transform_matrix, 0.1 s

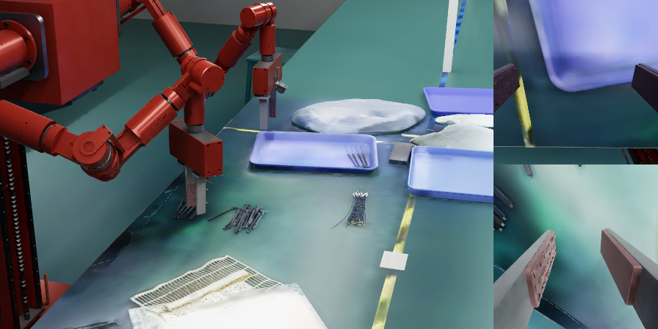R 407 -186 77, 0 -2 -100, 74 -67 1, 36. L 405 409 72, 2 0 -100, 2 -100 0, 94. Camera 970 -1670 831, -27 88 -39, 96 29 0
right matrix: 0.670 0.742 -0.003 0.407 0.742 -0.670 -0.018 -0.186 -0.015 0.010 -1.000 0.077; gripper: 0.036
left matrix: 1.000 0.022 0.020 0.405 0.022 -1.000 -0.002 0.409 0.020 0.003 -1.000 0.072; gripper: 0.094

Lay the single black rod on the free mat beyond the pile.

right matrix: 0.527 0.850 -0.002 0.420 0.850 -0.527 -0.006 -0.135 -0.006 0.002 -1.000 0.063; gripper: 0.034
left matrix: 1.000 0.022 0.020 0.405 0.022 -1.000 -0.003 0.409 0.019 0.003 -1.000 0.072
